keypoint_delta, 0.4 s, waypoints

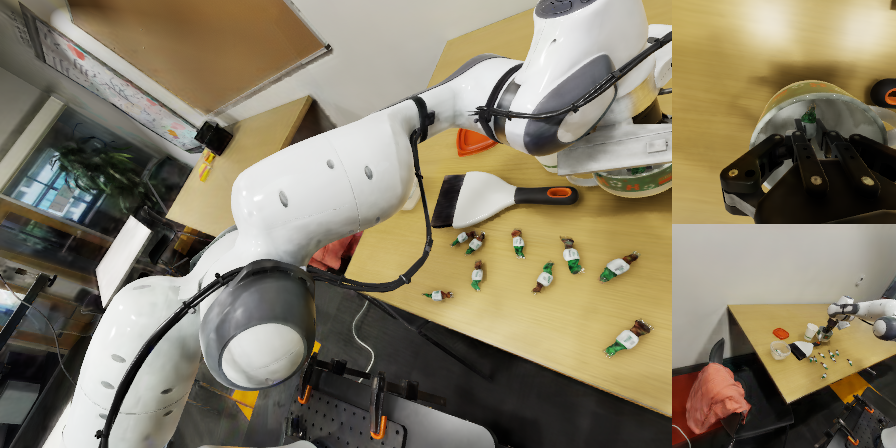R 119 589 394, 7 100 4, -89 4 45, 18. Camera 636, -54 59 61, 74 67 0

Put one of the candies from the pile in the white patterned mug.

R499500501512500494489502506
